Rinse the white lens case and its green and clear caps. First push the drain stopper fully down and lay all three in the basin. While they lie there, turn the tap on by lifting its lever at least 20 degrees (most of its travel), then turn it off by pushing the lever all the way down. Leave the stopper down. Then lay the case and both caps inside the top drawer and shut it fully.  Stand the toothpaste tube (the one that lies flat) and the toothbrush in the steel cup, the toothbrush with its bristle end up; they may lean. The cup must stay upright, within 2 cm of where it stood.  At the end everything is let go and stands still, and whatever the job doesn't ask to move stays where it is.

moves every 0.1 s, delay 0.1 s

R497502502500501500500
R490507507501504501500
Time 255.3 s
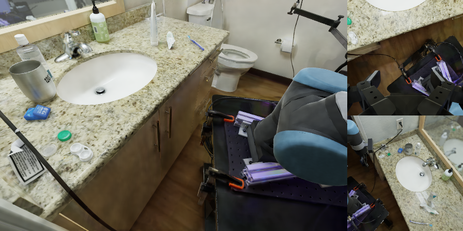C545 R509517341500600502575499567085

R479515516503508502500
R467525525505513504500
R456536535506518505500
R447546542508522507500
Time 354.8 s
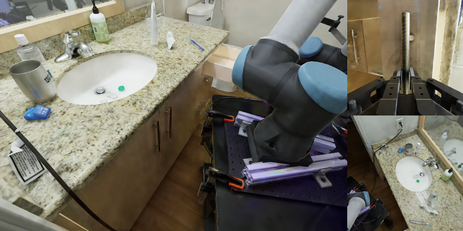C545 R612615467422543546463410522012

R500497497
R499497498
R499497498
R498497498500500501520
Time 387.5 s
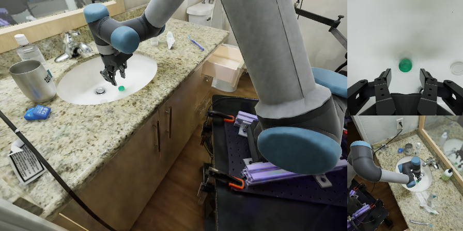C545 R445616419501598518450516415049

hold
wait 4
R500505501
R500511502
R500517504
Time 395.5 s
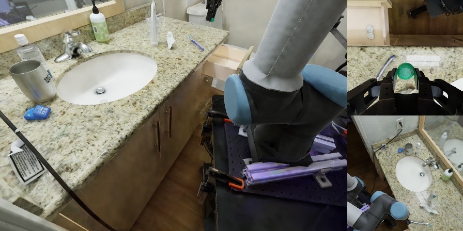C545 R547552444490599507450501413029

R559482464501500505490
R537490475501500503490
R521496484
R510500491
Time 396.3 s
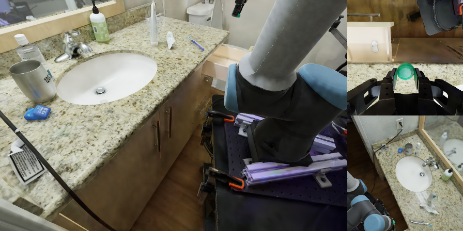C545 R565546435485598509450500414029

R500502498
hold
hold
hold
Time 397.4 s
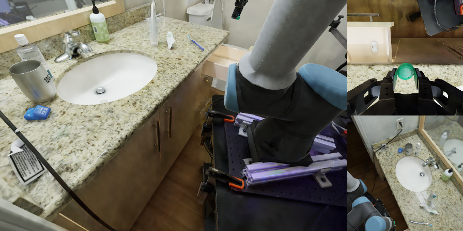C545 R566549437484598508450499414029

R524563590502500502490
R528580600502500502490
R522567580
R524580580502500502490
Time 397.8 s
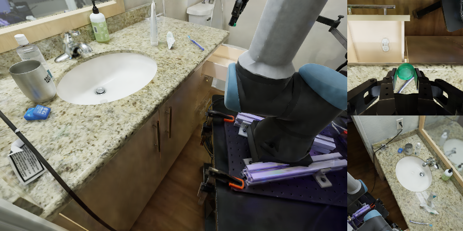C545 R571562457483598509450499413029

R525592579
R527608580502501502490
R521588562
R521595556502501502490
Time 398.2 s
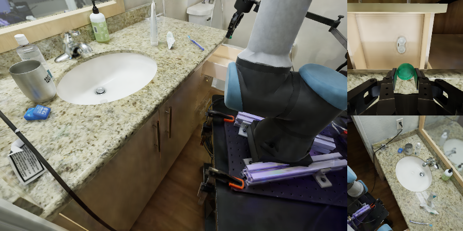C545 R577583475482598510450499414029

R519596549
R518597543502500502490
R516590536
R512571526
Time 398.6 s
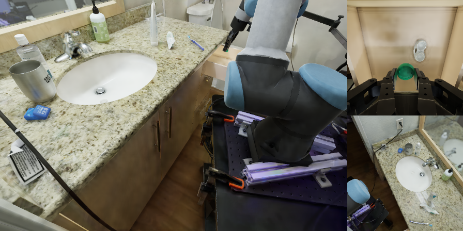C545 R581606487480597511449499414029

R508548517
R505529510
R503515506
R502508504
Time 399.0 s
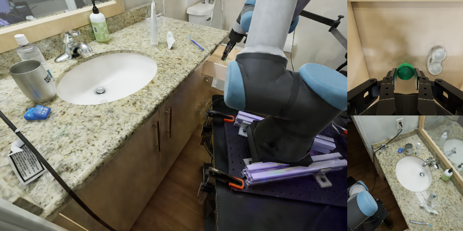C545 R583619492479597512449500414029

R501504503
R501502503
R501501503
R501501502
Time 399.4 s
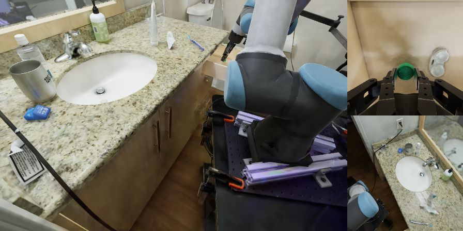C545 R583621492479597512449500414029

hold
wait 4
R500504499
R500508499
R500511499
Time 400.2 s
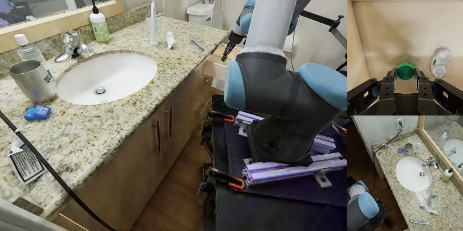C545 R584621493479597512449500414029

R499513499
R499513499
R499512499
R499511499
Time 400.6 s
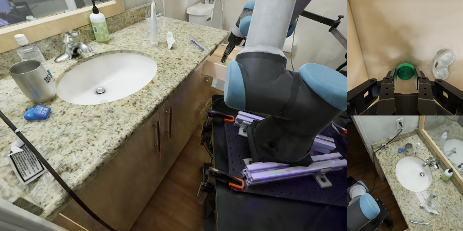C545 R584624493479597512449500414029

R499509499
R499507499
R499505499
R499503499
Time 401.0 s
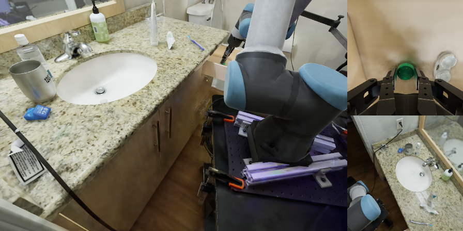C545 R584626493479597512449500414029

R499502499
hold
R499500499500500500515
R499500499500500500515
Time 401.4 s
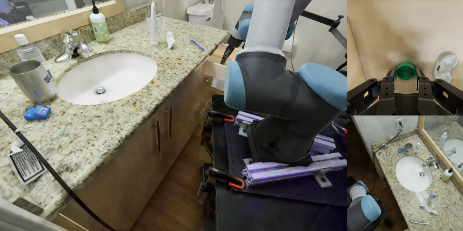C545 R584626493479597512449500414029

R499499499500500500515
R500499499500500500515
R500493499500500500513
R500486499
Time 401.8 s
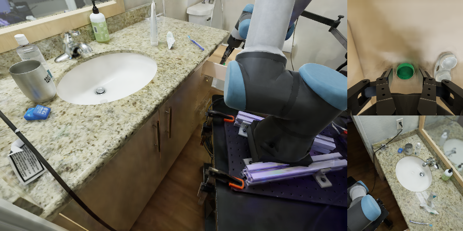C545 R584626493479597512449500414044

R500480500
R500479500
R500483501
R501488501
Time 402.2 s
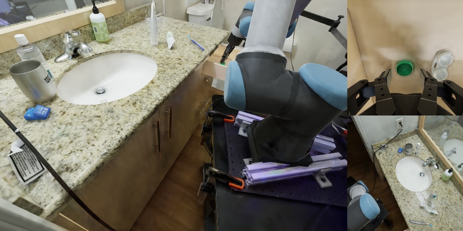C545 R584623493479597512449500414049

R501492501
R501495501
R501496501
R501496501
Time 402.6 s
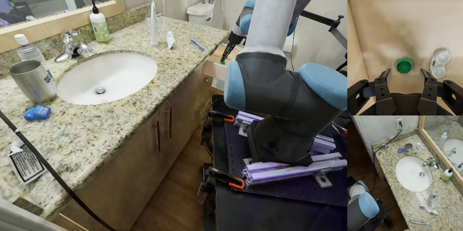C545 R583622492479597512449500414049

R501497501
R501497501
hold
hold
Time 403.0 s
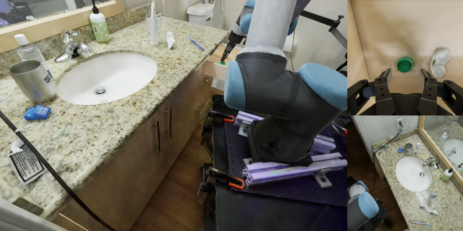C545 R584621493479597512449500414049

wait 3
R499495499
R497481495
R493459489499500500500
R487434478
